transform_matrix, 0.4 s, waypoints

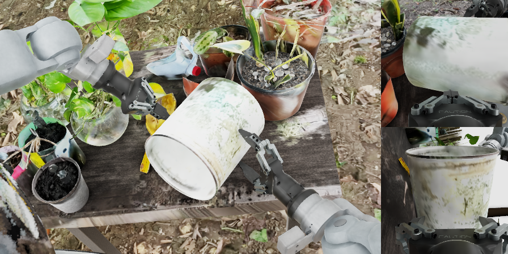R 437 -131 174, 73 68 -6, 15 -7 99, 101. L 503 26 179, -10 -66 -75, -99 15 0, 0. Camera -4 -198 867, 57 20 -80, 11 -98 -17
right matrix: -0.665 0.145 0.733 0.437 0.731 -0.075 0.678 -0.131 0.153 0.987 -0.057 0.174; gripper: 0.101
left matrix: -0.111 -0.989 -0.102 0.503 -0.740 0.151 -0.656 0.026 0.664 0.002 -0.748 0.179; gripper: 0.000

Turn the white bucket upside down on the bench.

right matrix: -0.739 -0.132 0.661 0.435 0.662 0.042 0.749 -0.127 -0.126 0.990 0.056 0.181
left matrix: -0.126 -0.984 -0.124 0.494 -0.720 0.177 -0.671 0.011 0.682 0.005 -0.731 0.192
